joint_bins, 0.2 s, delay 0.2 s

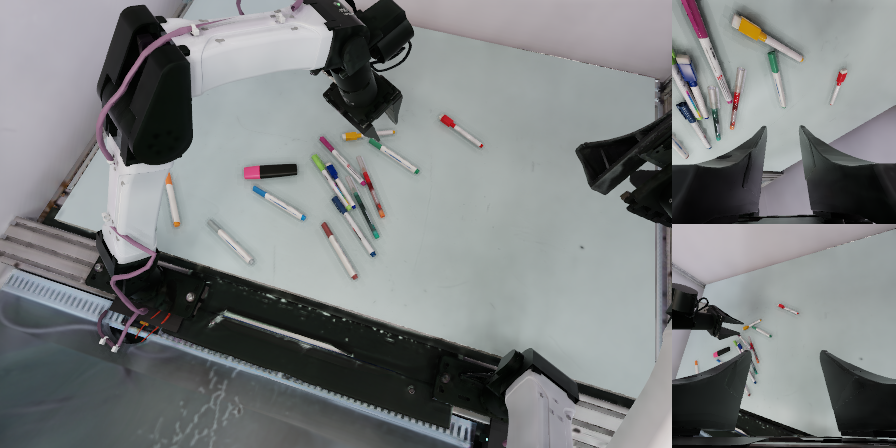R joints -24 48 55 -33 -38 8, 268 -310 298, 90 27 -35, 12 -91 -40, 89. L joints -37 122 103 -53 -4 -95, 378 -9 112, 30 -15 -94, 80 -50 33, 39. Camera -80 -67 712, 38 12 -92, 30 -96 0

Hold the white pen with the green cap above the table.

128 128 128 128 128 128 255 127 136 141 120 127 126 113
